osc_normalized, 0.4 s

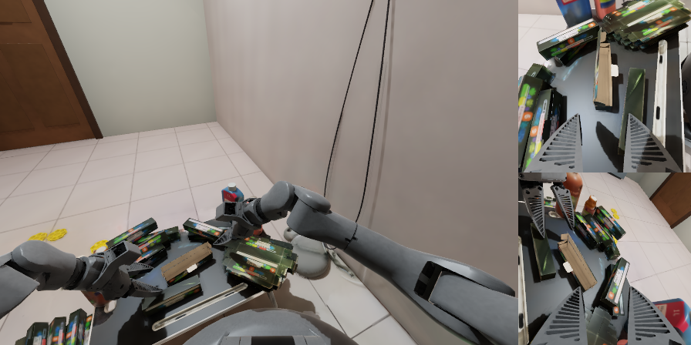R 530 165 166, 35 63 -70, 88 4 47, 78. L 412 366 67, 41 -31 -86, -76 -64 -13, 78. Base. Camera 37 27 713, 84 0 -54, 0 -100 0

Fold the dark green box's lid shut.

[0.230, 0.375, -0.064, -0.176, -0.021, 0.310, -0.15, 0.003, 0.014, -0.005, 0.007, 0.001, -0.002, -0.14, 0.000, 0.000, 0.000]
